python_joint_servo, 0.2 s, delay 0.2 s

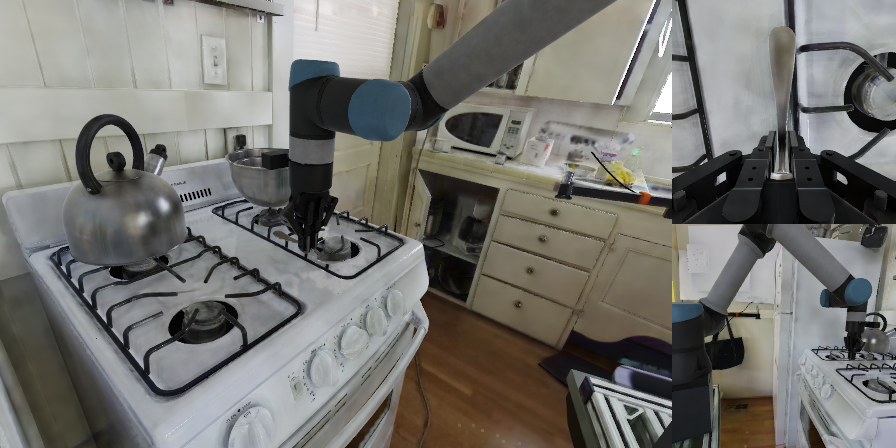R joints -202 -57 96 -129 -90 -1, 640 -116 53, 1 0 -100, -36 -93 0, 11. Camera 406 381 340, 31 -86 -41, -93 -37 6
arm.servo_j([-3.530, -1.004, 1.675, -2.246, -1.571, -0.016])
arm.gripper.move(0.011)

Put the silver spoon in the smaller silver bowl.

arm.servo_j([-3.534, -1.041, 1.651, -2.214, -1.572, -0.020])
arm.gripper.move(0.000)
